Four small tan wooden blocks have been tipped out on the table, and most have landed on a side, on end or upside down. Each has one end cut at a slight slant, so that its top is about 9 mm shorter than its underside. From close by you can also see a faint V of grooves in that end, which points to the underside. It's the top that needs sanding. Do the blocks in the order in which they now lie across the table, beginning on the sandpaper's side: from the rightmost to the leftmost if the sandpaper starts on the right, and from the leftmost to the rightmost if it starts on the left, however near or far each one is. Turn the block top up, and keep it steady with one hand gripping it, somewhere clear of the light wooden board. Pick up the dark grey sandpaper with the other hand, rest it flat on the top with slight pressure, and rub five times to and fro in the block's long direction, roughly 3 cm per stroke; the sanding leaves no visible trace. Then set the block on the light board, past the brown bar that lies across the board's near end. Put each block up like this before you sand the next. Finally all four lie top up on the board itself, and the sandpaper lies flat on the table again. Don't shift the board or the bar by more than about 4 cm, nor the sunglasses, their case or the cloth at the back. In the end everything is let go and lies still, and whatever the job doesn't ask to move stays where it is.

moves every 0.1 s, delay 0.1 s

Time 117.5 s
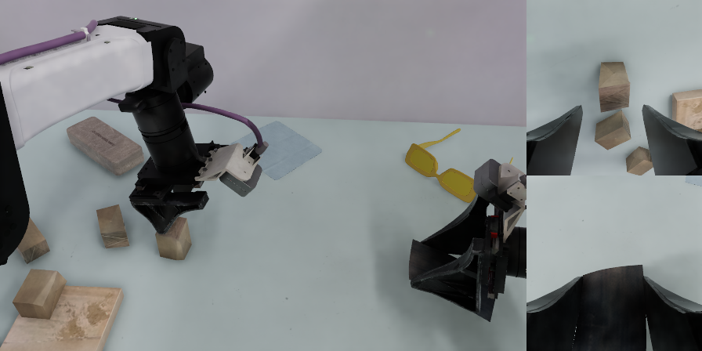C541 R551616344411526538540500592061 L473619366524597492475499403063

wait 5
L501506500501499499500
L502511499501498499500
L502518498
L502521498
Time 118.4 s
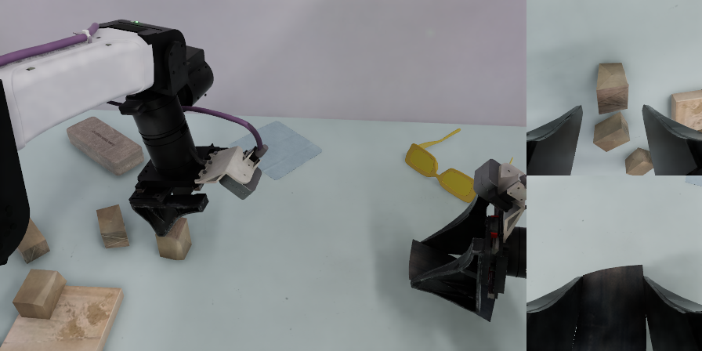C541 R551616344411526538540500592061 L473620365524597491475498403063

L503519500502497499500
L503518501502497499500
L504514502502498499500
L504511502502498499500
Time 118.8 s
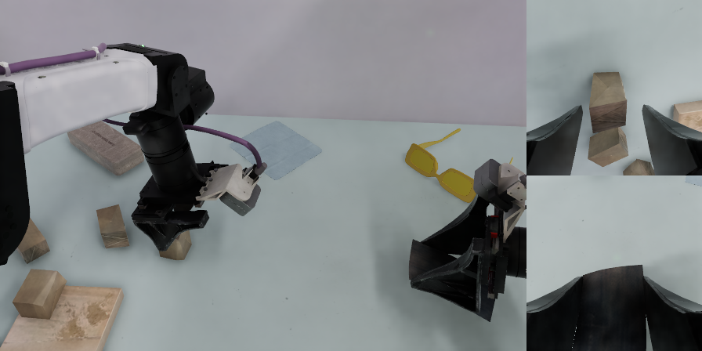C541 R551616344411526538540500592061 L472627364523597491475497403063

L503508501
L502508498
L501506497
L501505497
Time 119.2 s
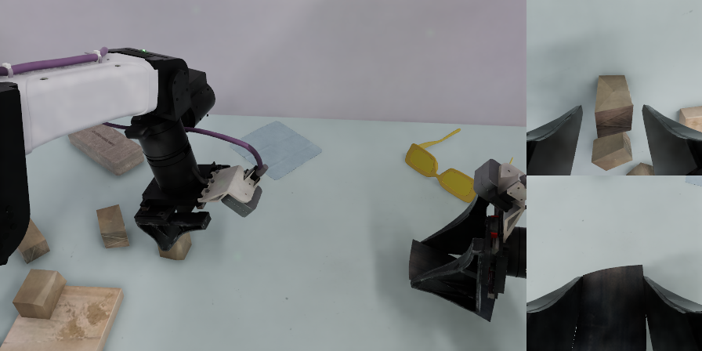C541 R551616344411526538540500592061 L473628365524597493475499403063

L501505497
L501505497
L501504497500498500460
L501501498500499500460
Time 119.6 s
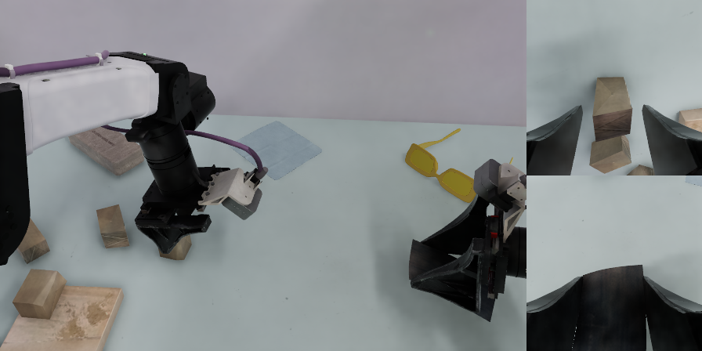C541 R551616344411526538540500592061 L473629365524597492476498403053

L501498500501499499460
L501497501501500499466
L501497501501500499466
L501497501501500499466
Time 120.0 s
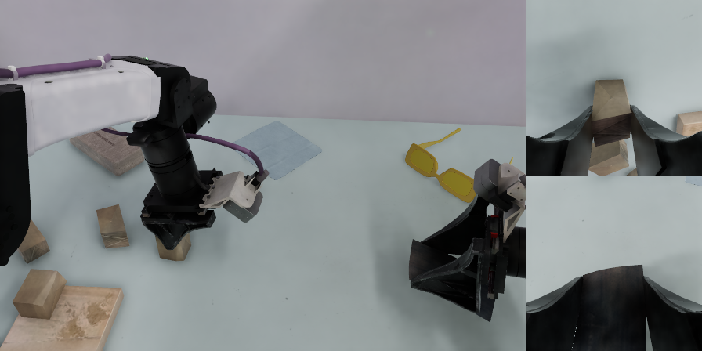C541 R551616344411526538540500592061 L473630364524597492477498403035

L500490499500498500490
L499483497499495500490
L504476498500489499490
L509468500502482499490
L520467494503476498490
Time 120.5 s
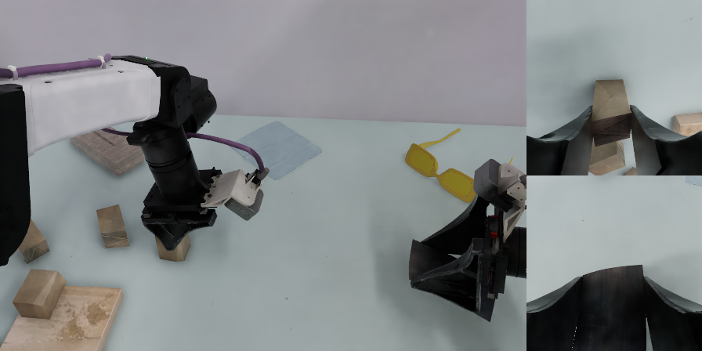C541 R551616344411526538540500592061 L473629364524597493485496401035

L529468486504472498490
L534473478504471499490
L536481475503471499490
L527488483503475500490
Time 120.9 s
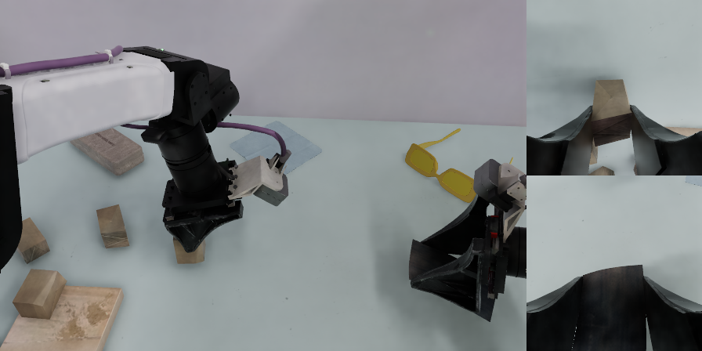C541 R551616344411526538540500592061 L484623357526597500507498400035

L526494486503475499490
L525496487503475499490
L522495489504477499490
L523494490505481499490
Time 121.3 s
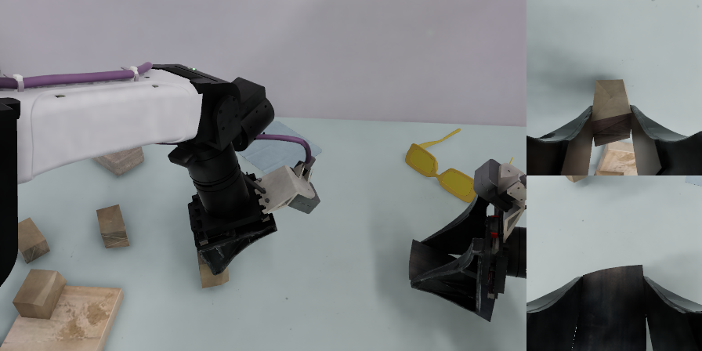C541 R551616344411526538540500592061 L491625349524597503527496404035

L519495493505483499490
L514496495504485499490
L511496497504487499490
L509495500504490499490
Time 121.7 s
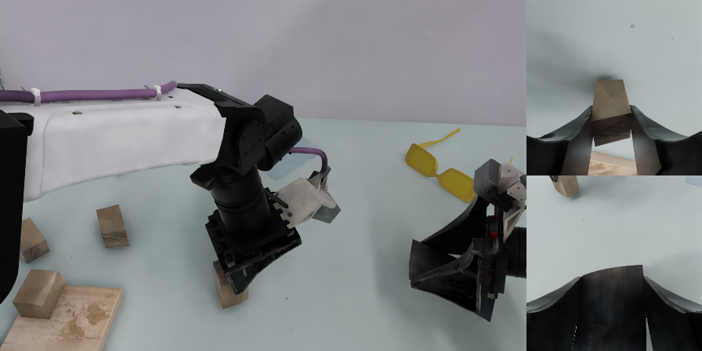C541 R551616344411526538540500592061 L497627345523597506539496408035

L507494501505492500490
L506493502505494500490
L504495502504495500490
L504495501504495500490
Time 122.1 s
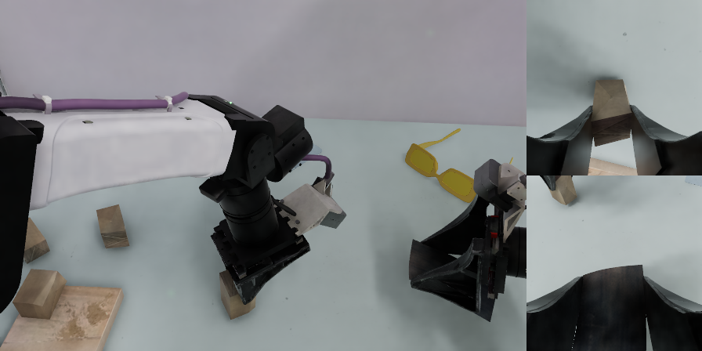C541 R551616344411526538540500592061 L498628343522597507544497410035

L503494503504496500490
L502495504504497500490
L501495506504498499490
L500495507504498499490
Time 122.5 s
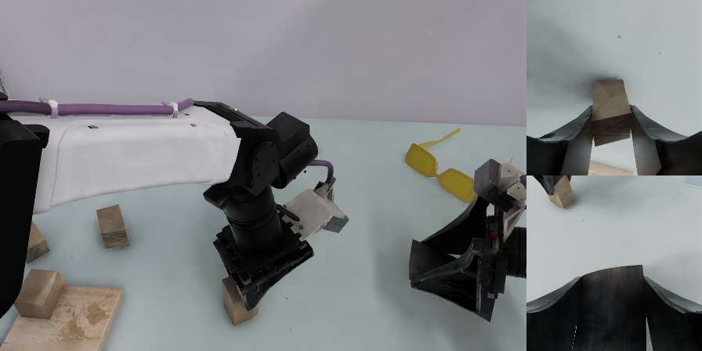C541 R551616344411526538540500592061 L499629341522597508546497411035

L500494507504499500490
L500492508505499500490
L500492508505499500490
L500492508504499500490
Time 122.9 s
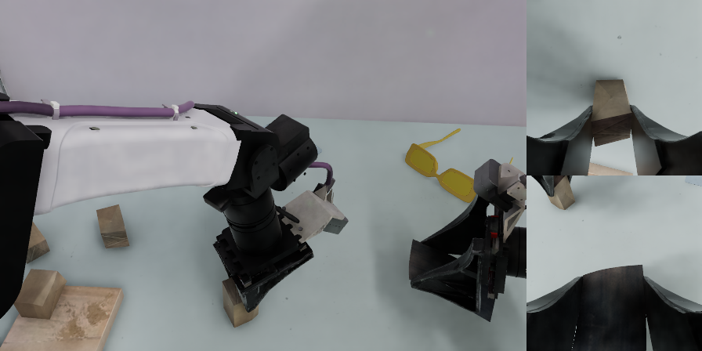C541 R551616344411526538540500592061 L499630341522597508547497412035

L500492507504499500490
L500492506504500499490
L501492505503500499490
L501493504
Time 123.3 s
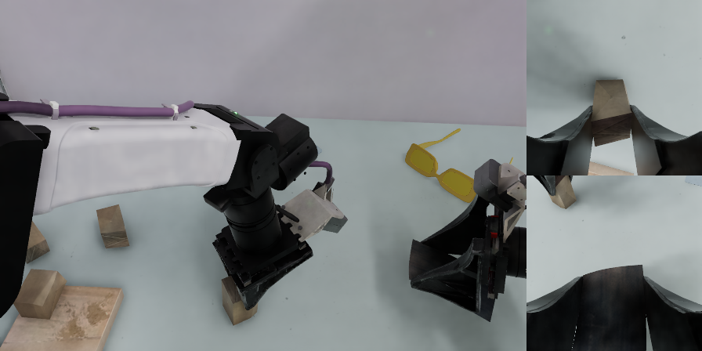C541 R551616344411526538540500592061 L499629342521597510547499412035

L500496503
L500499502
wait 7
L501498501500500500540
L501498501500500500540
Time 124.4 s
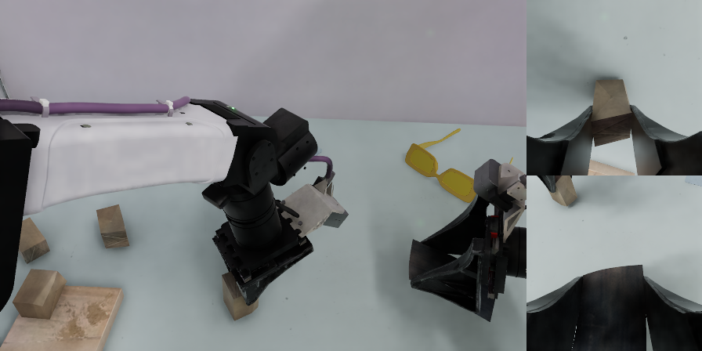C541 R551616344411526538540500592061 L499628343522597511547500412036

L501498500500500500540
L499500499499500500514
L493500494498507503510
L487498490497513506506
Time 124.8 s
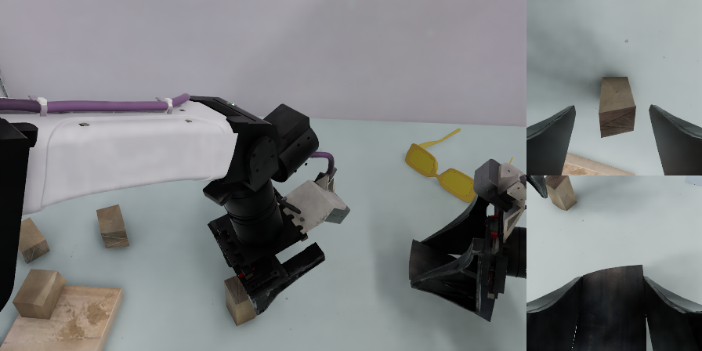C541 R551616344411526538540500592061 L500627344523597512547500412080

L484498489496520508500
L482498489495524510500
L484498493495527511500
L485501494495528512500
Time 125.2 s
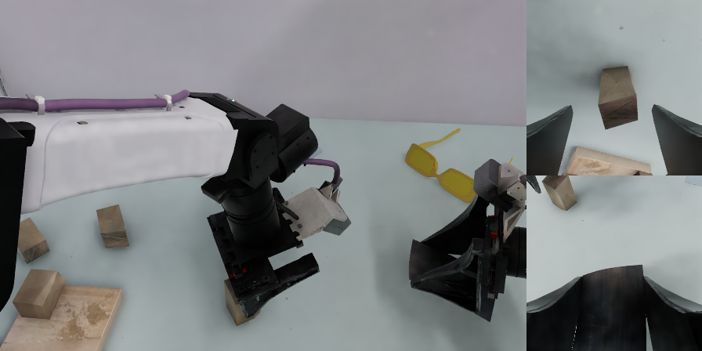C541 R551616344411526538540500592061 L497625343520598508530502405083

L485506494494529513500
L483513494494529516500
L483517493493529517500
L485517493494530517500
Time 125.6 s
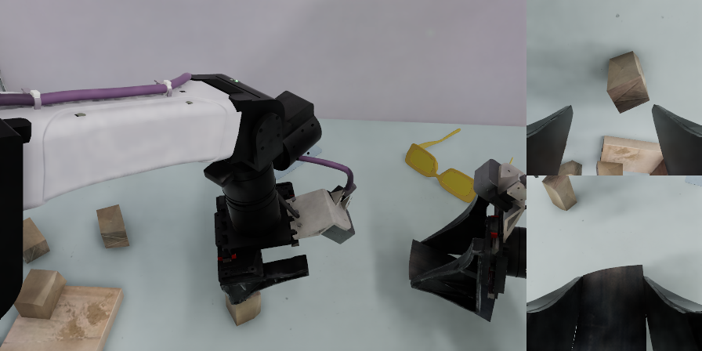C541 R551616344411526538540500592061 L496622344515599506508505400083

L488515494495530517500
L490513495496531516500
L492513495497530516500
L492514495498530517500
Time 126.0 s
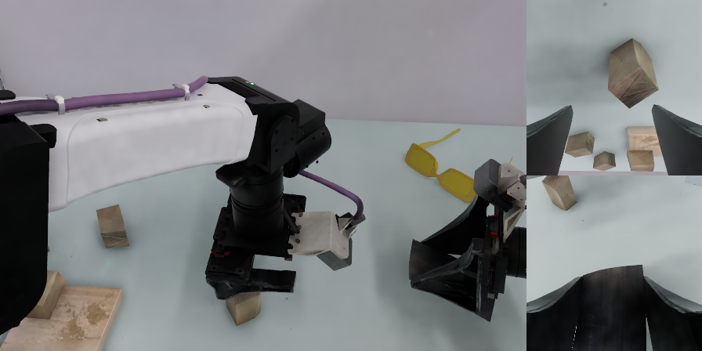C541 R551616344411526538540500592061 L495623345506600505478506403083

L493514496499530517500
L494514497500530517500
L495514497500530516500
L494516496501529516500
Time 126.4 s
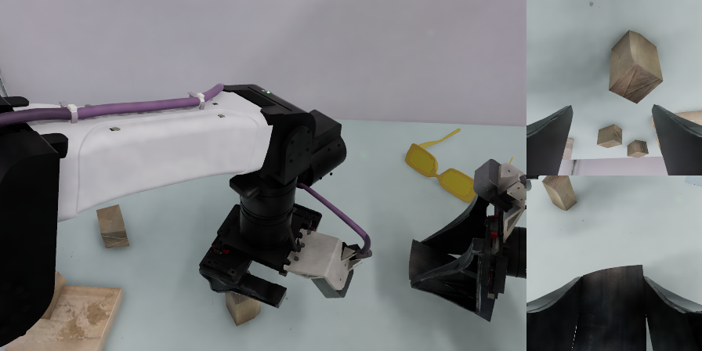C541 R551616344411526538540500592061 L496622346499600509456507411083

L495517495501529516500
L496517494502529516500
L500511495504530514500
L501508495506530512500
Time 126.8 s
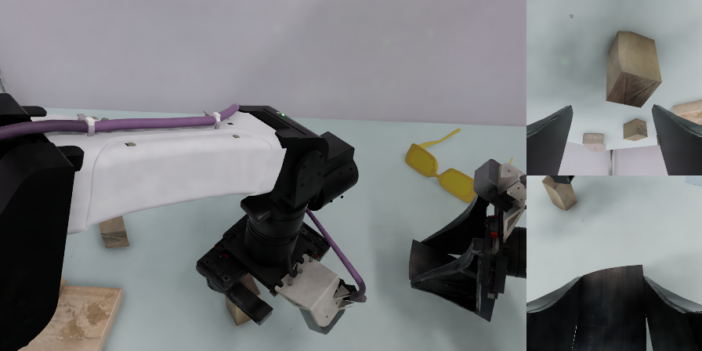C541 R551616344411526538540500592061 L496625345491599513433504426083

L500505492506527510482
L500501491506523508482
L500501492505518507487
L498504491503513507500
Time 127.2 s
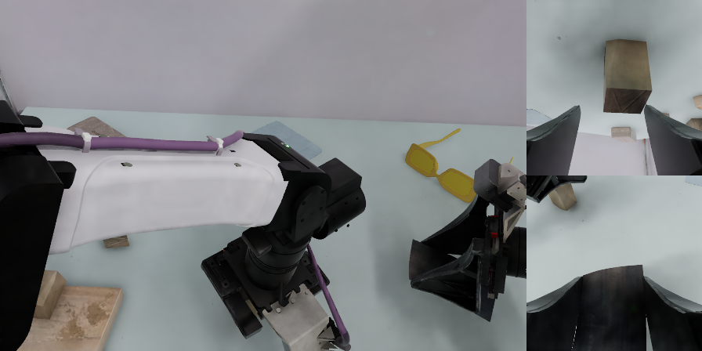C541 R551616344411526538540500592061 L497626343489597521417503444067

L496508490501510507500
L493510487500508507500
L493509487499506506500
L493506489499505505500
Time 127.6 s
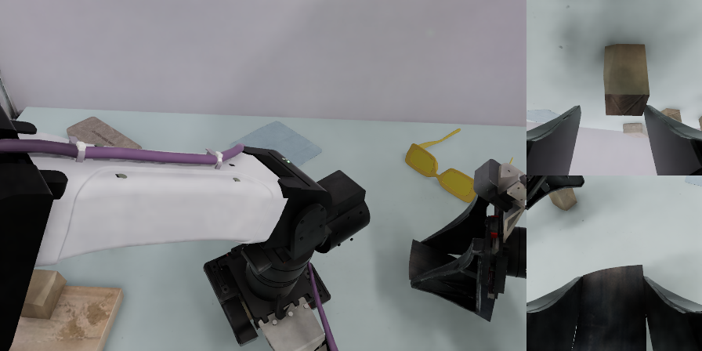C541 R551616344411526538540500592061 L498627341489596525412502452066

L493504492499503504500
L492505493499502505500
L491506492499502505500
L491506492499502505500
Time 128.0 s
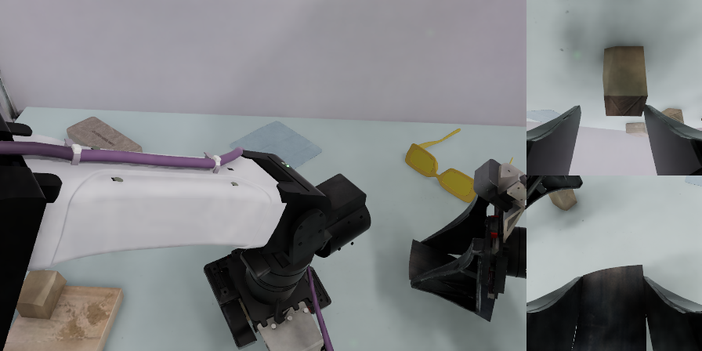C541 R551616344411526538540500592061 L498627341489596525412503453066

L492506493499502505500
L496502496499501503500
L498500498
L498500499
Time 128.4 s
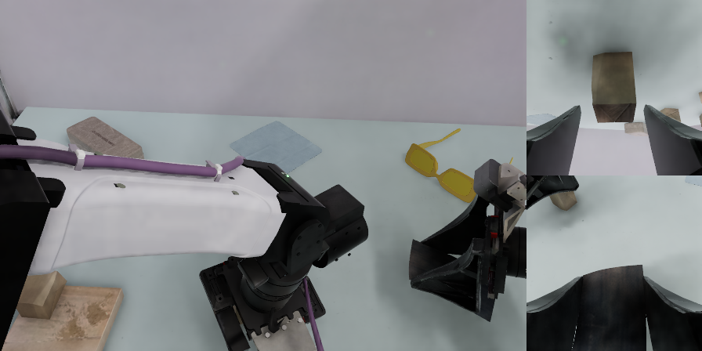C541 R551616344411526538540500592061 L496628340487596525411500455066

L498500499
L498500499
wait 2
L500500498500499500500
L501500496500497500500
L502501493500496500500
L504501491500495500500
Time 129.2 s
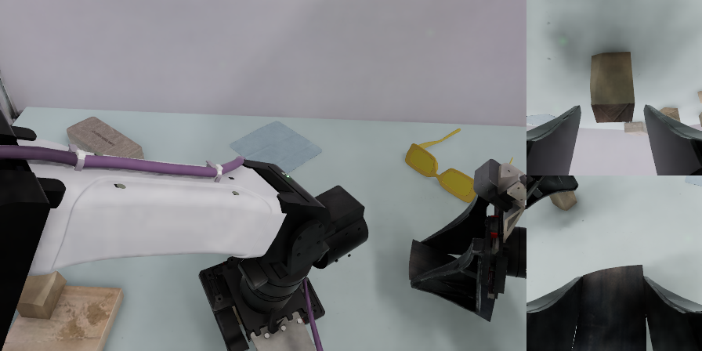C541 R551616344411526538540500592061 L496628339486596525411499455066

L504502493500495499500
L503502496500495499500
L502502499500496499500
L501503500500497499500
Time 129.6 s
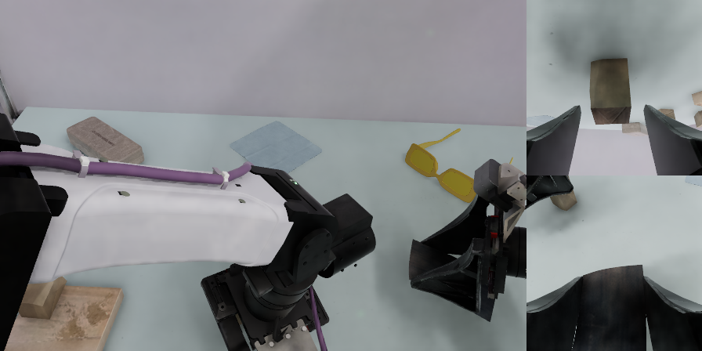C541 R551616344411526538540500592061 L497628337485596525412498453066

L502502500500497499500
L502502500500497499500
L502502500500497499500
L502502501
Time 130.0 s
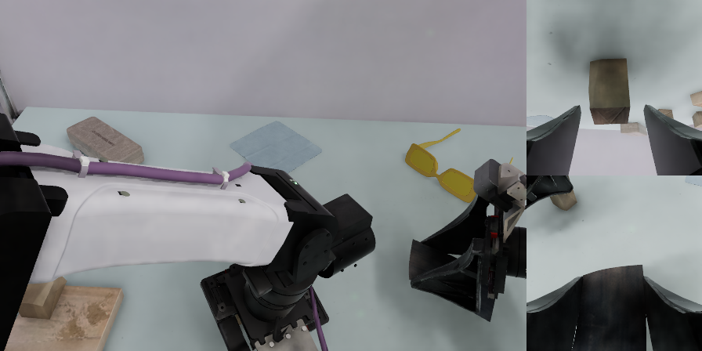C541 R551616344411526538540500592061 L497628337485596524412499452066

L502502501
L502502501
L502503500500500500460
L501504500500500501460
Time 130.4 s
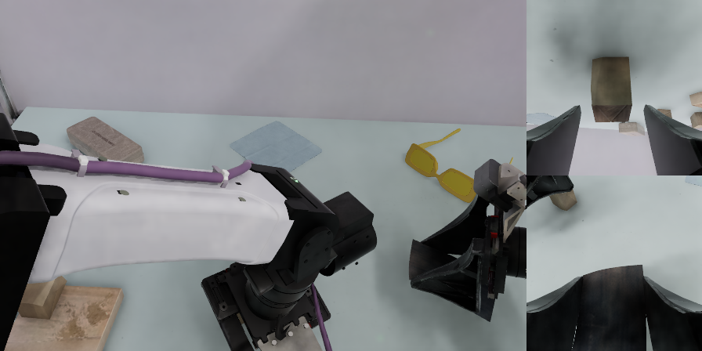C541 R551616344411526538540500592061 L497628337486596525413500451056

L501504499499500501460
L500504500499500501463
L500504499499501501463
L499504499499501500463
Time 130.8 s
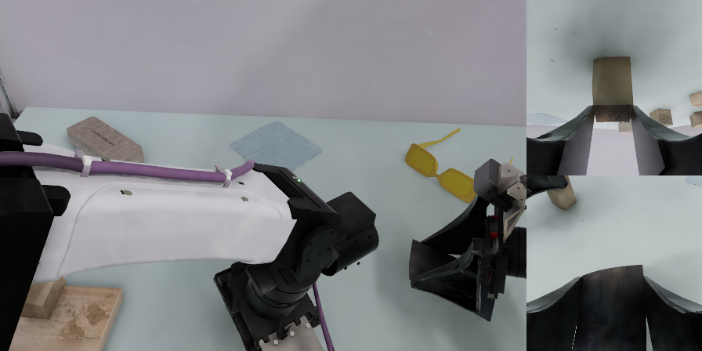C541 R551616344411526538540500592061 L497628337485596525413500450038

L499504499
L499504499
L499504499
L499504499
L499504499
L498503499
L498496499
L498489499
L498478498499500501490
L497468498
L498460498499498500490
L499456499499497499490
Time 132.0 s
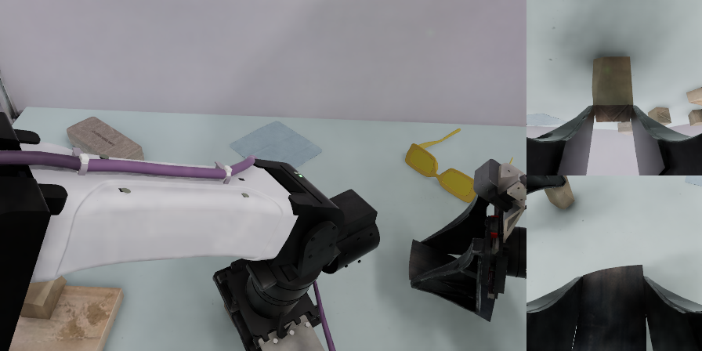C541 R551616344411526538540500592061 L497626337484596523413498451038

L499462498499495498490
L497469496498493497490
L496477495497490497490
L497482496496489496490
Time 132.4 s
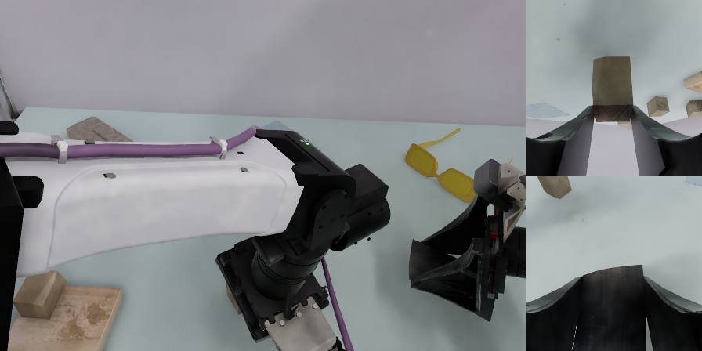C541 R551616344411526538540500592061 L498619337484596521414497449038

L499484497496487495490
L499489497495487495490
L498491497494485495490
L498491498494484494490
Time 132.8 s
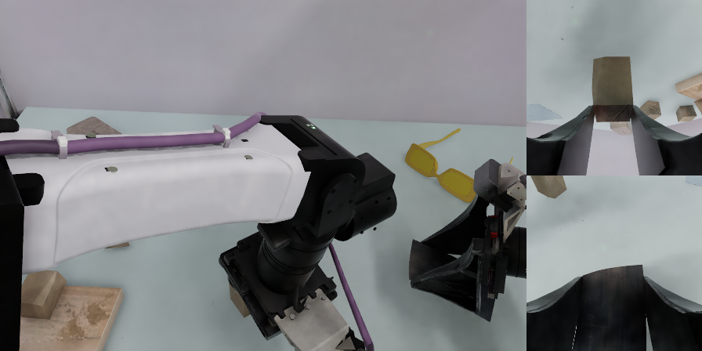C541 R551616344411526538540500592061 L500617335486598515419497442038

L499491499493483492490
L500491498493482491490
L502491498492481489490
L504491498491480488490
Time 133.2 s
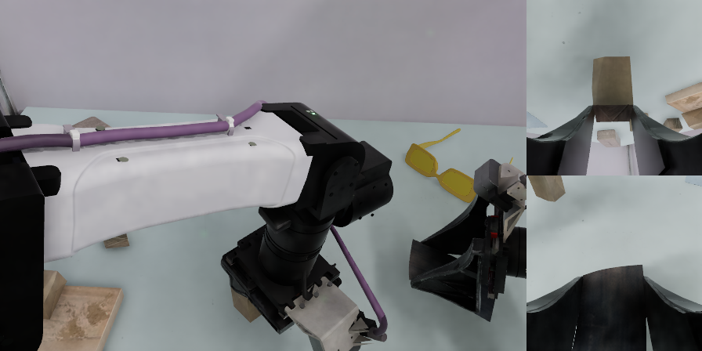C541 R551616344411526538540500592061 L500618335490599508426498433038

L506491498490480486490
L507491498490480484490
L508491498490480482490
L510491500490480480490
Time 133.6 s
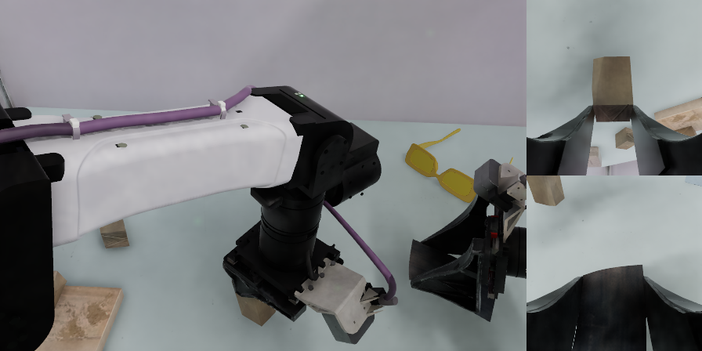C541 R551616344411526538540500592061 L502618334499600498437498422038

L512490500491480478490
L514489502491481476490
L514488501492482474490
L517481502494482472490
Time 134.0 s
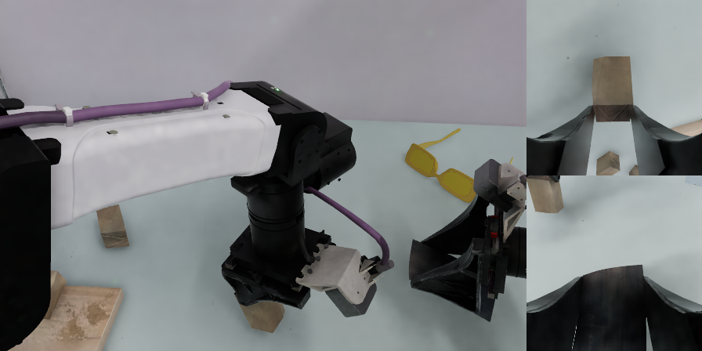C541 R551616344411526538540500592061 L503622334514598487451495413038

L518475503496483469490
L521471506497483467490
L521470507497484466490
L521471508497485465490
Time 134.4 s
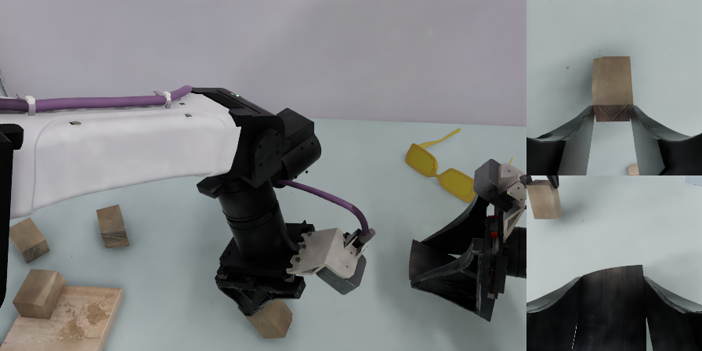C541 R551616344411526538540500592061 L504623333538591483467496406038

L520472508498486465490
L519471508499488465490
L520468510501489465490
L520466511502490465490
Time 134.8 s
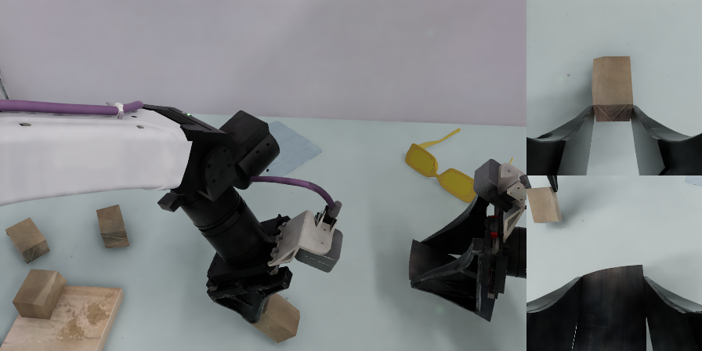C541 R551616344411526538540500592061 L504624332557581483477495403038

L519465511503491466490
L518465511503492467490
L517464512504493468490
L516463512505494469490
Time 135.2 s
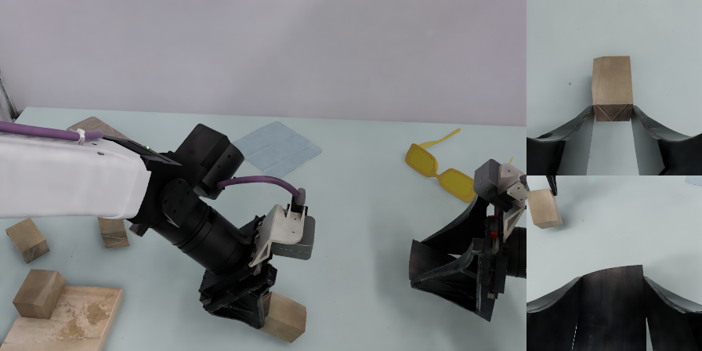C541 R551616344411526538540500592061 L505624332574566487487495401038

R492495498499499500490 L514464511506495471490
R483491496 L513463510506496473490
R470491490499495499490 L512463511506497476490
R461492485499491498490 L510464511507498478490
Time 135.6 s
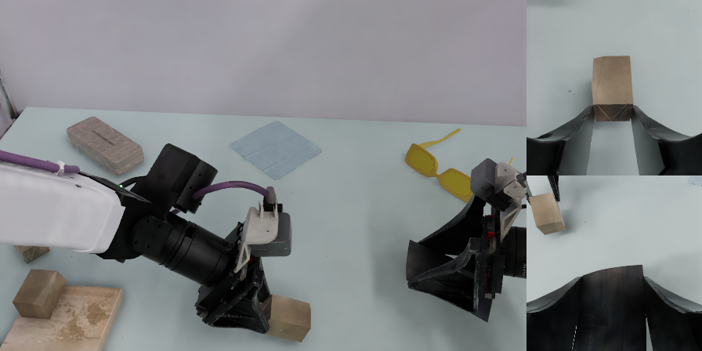C541 R548616343411526537538501592061 L506625331585552491493495400038

R461497483499490498490 L509465511507499481490
R461503486499490498490 L507469508507499483490
R460505490499490498490 L506472507506499485490
R464505495500491498490 L505474506506500486490
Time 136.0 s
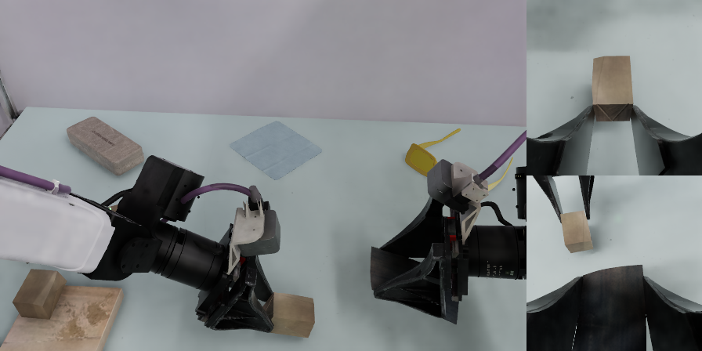C541 R535614338407527524525501597061 L507624332590542494496495400038

R464509495500491498490 L504478507505500488490
R464510497500492498490 L503482507505500489490
R462509495500492499490 L502487506504500490490
R466512496500493499490 L502495505503500491490
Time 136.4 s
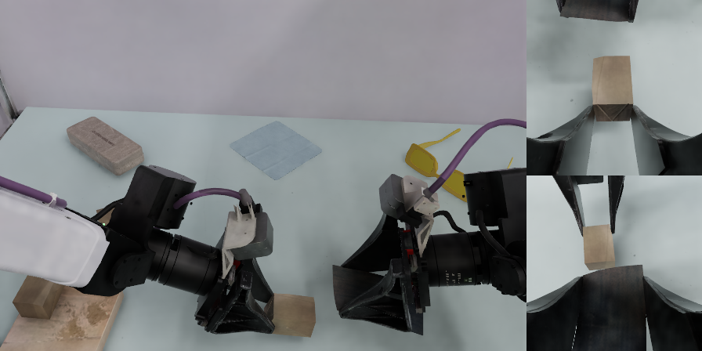C541 R523618333405529511513503599061 L507624331593537495497496400038

R472513499501496499490 L503500506503500492490
R479512502501498499490 L503501507503500492490
R485507506 L503495508503500492490
R491505507 L504492509504501493490
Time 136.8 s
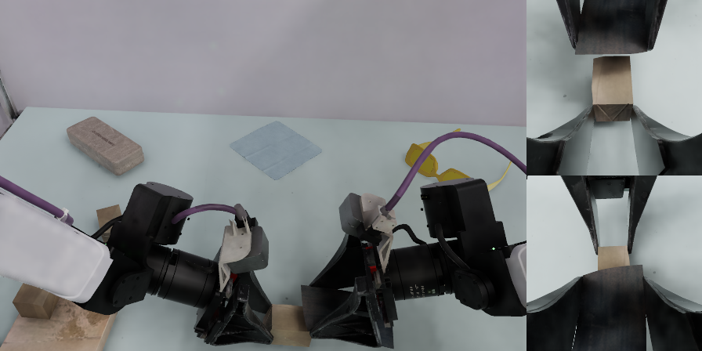C541 R515622329405530503505505600061 L506630331593536496497495400038

R495505509502502500490 L504491509505501493490
R497506508 L503493508504501494490
R497507507 L503494507504501494490
R498507506 L502495506503501495490
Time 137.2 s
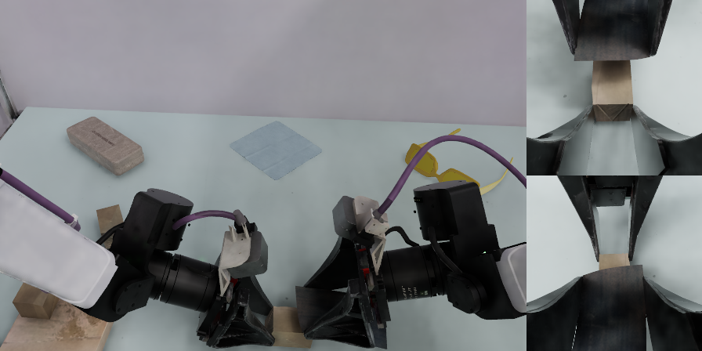C541 R514623330404529504505504600061 L507631331594534496497496400038

R498507505 L501497505502500495490
R498507504 L500499505502500496490
R499506504 L499500504501499497490
R499506503 L498501504
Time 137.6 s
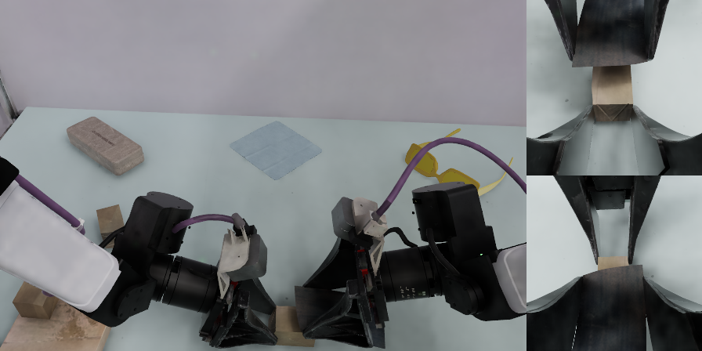C541 R514624331404529504505504600061 L508632332595531495495499400038

R499506502 L498501504
R499506502 L497501504
R499506502 L497501504
R499505501 L496500504
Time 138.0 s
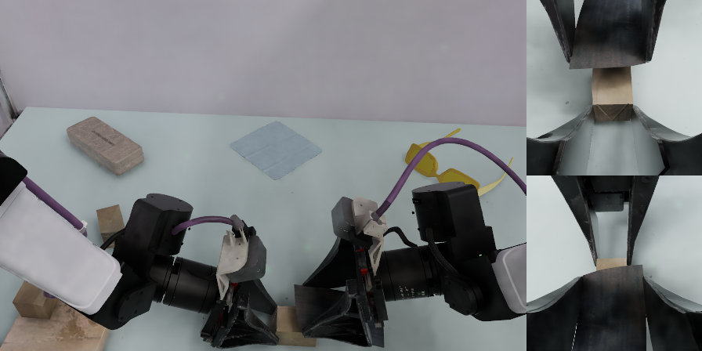C541 R514625331404529504506503600061 L508632332595529495495500400038

R499504500 L496500504
R500501499 L496500503
R500501499 L497500503
L497500503
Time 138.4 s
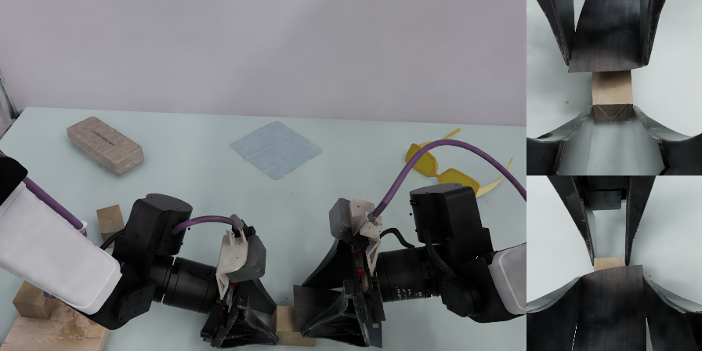C541 R513625332405530505507503600061 L508632332595529495495499400038

L498500503
L498500502
hold
hold
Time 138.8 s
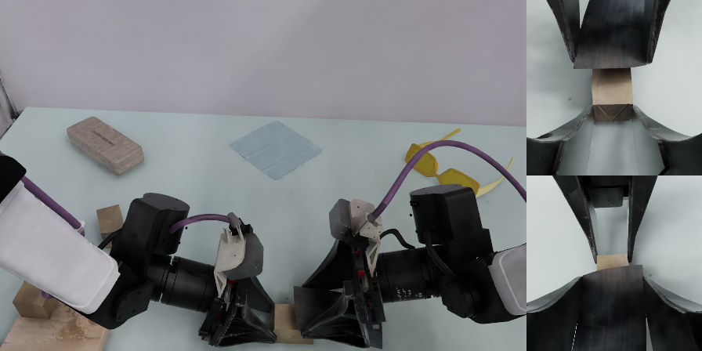C541 R513626332405530505507504600061 L508632333596529496496499400038

hold
R490501499501497500490 L503494499501502498490
R480502499501494500490 L506488497502504496490
R477506500500493500490 L506488497502504496490
R479506506500494500490 L506489497502504496490
R488502509 L506489498503504496490
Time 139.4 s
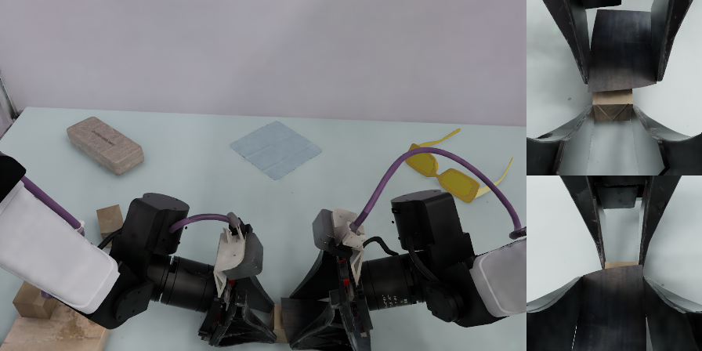C541 R509629329405531500502506600061 L508632333596529496496498400038

R493500509 L506489498503504496490
R502501506500501500490 L507489496503505496490
R509502506500503500490 L507489496503505496490
R518503506499506499490 L503495497502503499490
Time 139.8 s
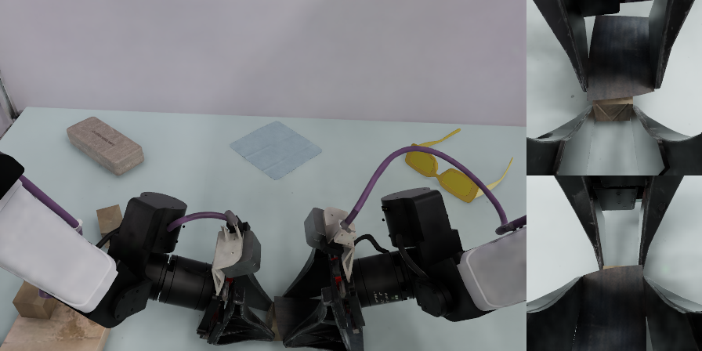C541 R508629330405531498500506600061 L507632333596529497497498400038

R525504505498507499490 L500502499500501501490
R532505505497510498490 L499502499
R536505505495511497490 L499502499
R519504503497506497490 L499502499
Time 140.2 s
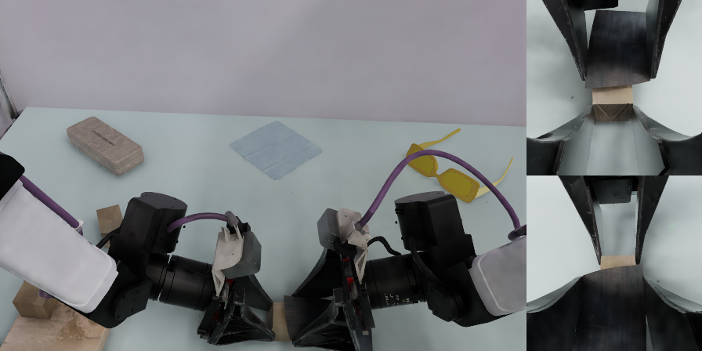C541 R512630331404529502504506600061 L507632333596529497497499400038

R502502501498501498490 L499502498
R487501500500497498490 L499502498
R480500501501495498490 L499502499
R473499501502493499490 L499502499
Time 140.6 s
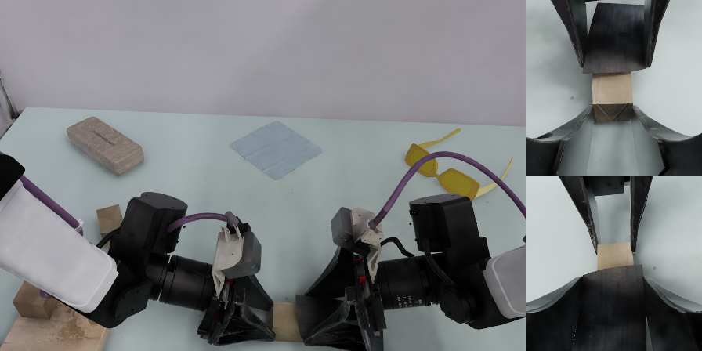C541 R514630331405530504506507600061 L507632333596529496496499400038

R472499501502492499490 L499502499
R490500502501497499490
R506501503499502499490
R518502503498505498490
